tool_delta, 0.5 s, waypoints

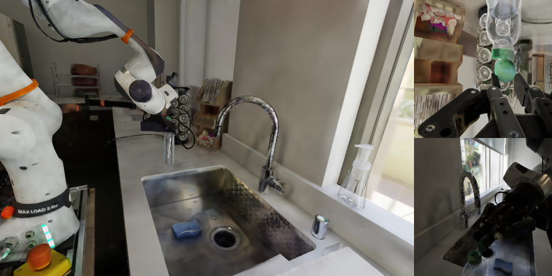R -173 203 941, 7 40 91, -100 1 8, 25. Camera 455, 2 31 95, 100 -6 0

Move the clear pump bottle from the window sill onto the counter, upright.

R503500501500501501515
